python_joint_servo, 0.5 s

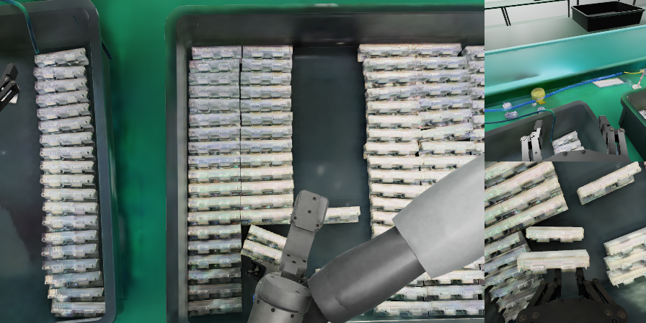R joints 75 14 -118 -125 148 -51 -80, 203 -36 100, 24 -7 -97, -36 -93 -2, 19. L joints 14 28 -29 -125 -30 46 -25, 464 339 325, 92 -25 -29, -26 -97 1, 72. Camera 177 20 1046, 20 -1 -98, -4 -100 0
right.servo_j([1.313, 0.253, -2.053, -2.189, 2.588, -0.899, -1.389])
right.gripper.move(0.019)
left.servo_j([0.243, 0.491, -0.506, -2.185, -0.524, 0.806, -0.434])
left.gripper.move(0.072)

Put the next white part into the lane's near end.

right.servo_j([1.369, 0.419, -2.113, -2.271, 2.567, -0.732, -1.303])
right.gripper.move(0.007)
